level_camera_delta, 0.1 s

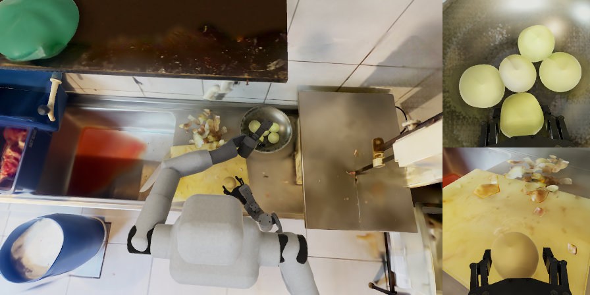R 46 1237 215, -57 36 74, 80 2 60, 71. L 191 1250 449, 34 82 45, 77 3 -64, 60. Camera 1550, 0 95 31, 100 0 0

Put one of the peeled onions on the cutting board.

R500500500500500500501 L500500500500500500459
